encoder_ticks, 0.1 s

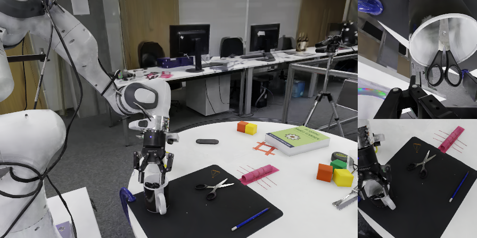R joints 97 32 -74 -142 16 121 140, 343 53 125, -33 -44 -84, 73 -68 7, 64. Camera 123 -586 615, 42 82 -37, 88 -47 -3
3157,2417,1202,431,2226,3430,3639,64

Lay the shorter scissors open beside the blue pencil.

3147,2429,1212,429,2236,3443,3628,63
